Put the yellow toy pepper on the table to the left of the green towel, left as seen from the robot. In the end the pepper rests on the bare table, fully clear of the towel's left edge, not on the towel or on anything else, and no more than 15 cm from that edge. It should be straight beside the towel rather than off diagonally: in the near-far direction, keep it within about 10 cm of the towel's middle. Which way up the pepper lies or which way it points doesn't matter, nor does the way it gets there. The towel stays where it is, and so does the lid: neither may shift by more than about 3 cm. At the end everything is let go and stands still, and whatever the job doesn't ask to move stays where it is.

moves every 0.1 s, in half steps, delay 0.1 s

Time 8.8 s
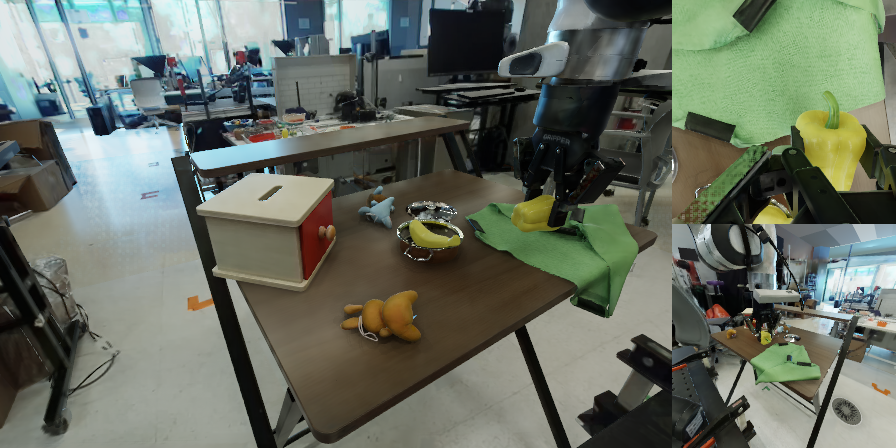C527 R566556348499600500524500403042e602409273

R507492495
R506498498
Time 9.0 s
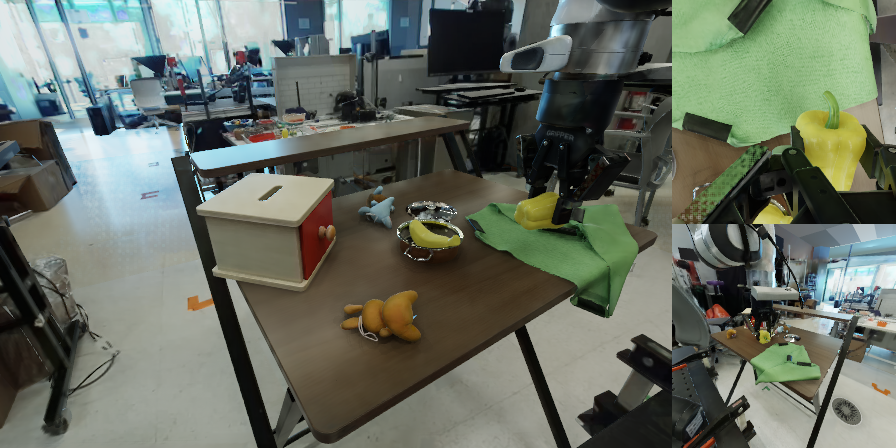C527 R567554347500600500523500403042e603408272

hold
R499504503
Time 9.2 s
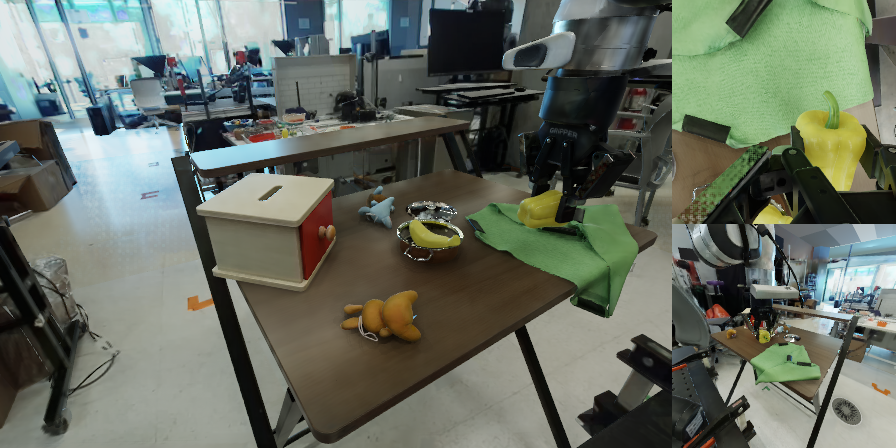C527 R567554347500600500523500403042e603407271

R497504503
R497504503
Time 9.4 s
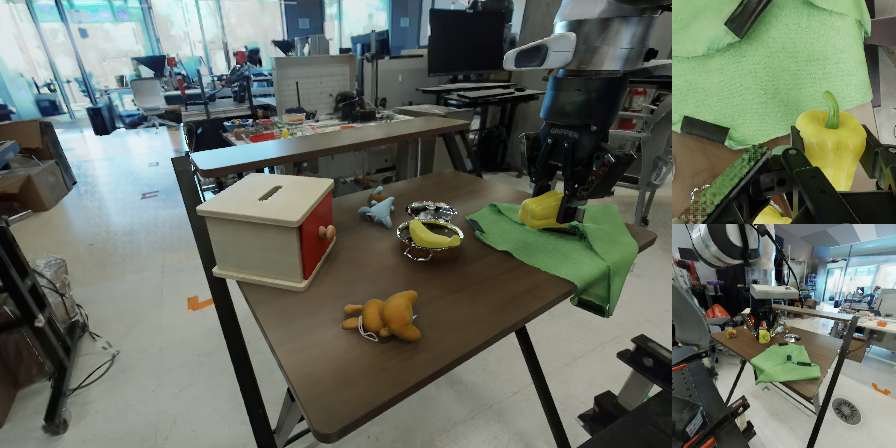C527 R567554347500600500523500403042e603408271

R497504503
R497504503
R498504505
R498504505
R498504505
R498504505
R498504505
R498504505
R498504505
R498502505
hold
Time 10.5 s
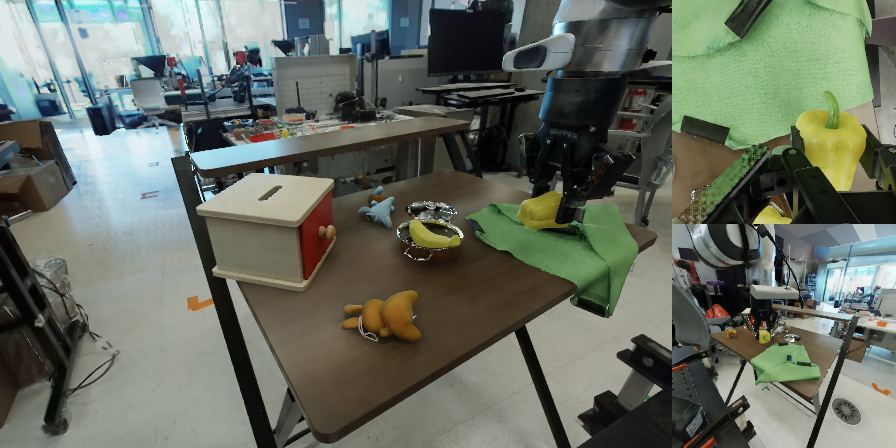C527 R567555347500600500523500403042e603408272

hold
hold
